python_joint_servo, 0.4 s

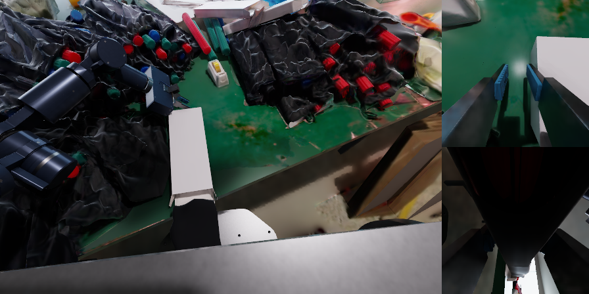R joints 96 -68 -29 89 -116 -51 -150, 46 24 36, 30 95 0, 0 0 100, 38. L joints -142 -98 133 -43 -61 64 57, 647 74 36, 8 -65 -76, -99 -12 0, 26. Torso joints 489. Base. Head -6 63. Camera 154 -7 619, 45 -5 -89, -10 -99 0
right.servo_j([1.672, -1.190, -0.507, 1.550, -2.023, -0.889, -2.614])
right.gripper.move(0.038)
left.servo_j([-2.475, -1.713, 2.324, -0.747, -1.070, 1.109, 0.995])
left.gripper.move(0.026)
torso.move(0.489)
base.move(0.000, 0.000, 0.000)
head.move(-0.098, 1.099)

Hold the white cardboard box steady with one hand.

right.servo_j([1.639, -1.207, -0.457, 1.529, -2.050, -0.852, -2.602])
right.gripper.move(0.000)
left.gripper.move(0.025)
